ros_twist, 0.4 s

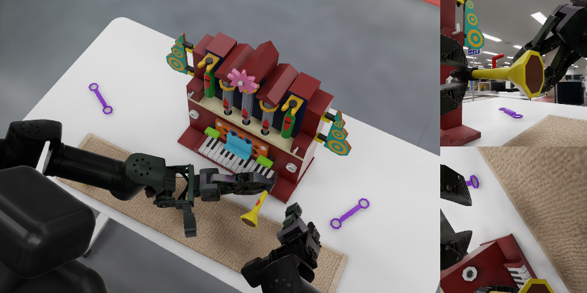R 480 -284 89, 70 10 -71, 31 85 43, 38. L 502 -167 114, 53 -85 4, 2 -4 -100, 18. Camera 5 -327 1204, 42 25 -87, 51 -86 0

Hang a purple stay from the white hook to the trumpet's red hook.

right_twist: {linear: {x: 0.132, y: -0.161, z: -0.095}, angular: {x: -0.68, y: 0.64, z: -0.11}}
right_gripper: {position: 0.031}
left_twist: {linear: {x: 0.015, y: -0.032, z: -0.026}, angular: {x: 0.05, y: 0.05, z: -0.11}}
left_gripper: {position: 0.005}
